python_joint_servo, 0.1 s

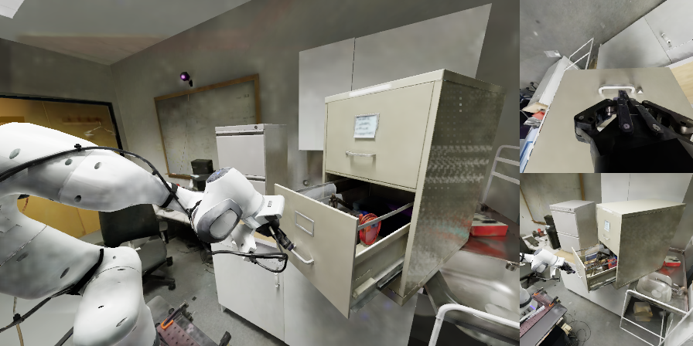R joints -23 -36 -19 -161 -19 162 8, 374 -293 266, 50 -33 -80, 56 83 1, 0. Camera -85 -494 639, 81 54 -24, 54 -84 -5
arm.servo_j([-0.406, -0.627, -0.331, -2.805, -0.332, 2.828, 0.145])
arm.gripper.move(0.000)

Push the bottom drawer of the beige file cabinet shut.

arm.servo_j([-0.427, -0.588, -0.310, -2.774, -0.343, 2.839, 0.175])
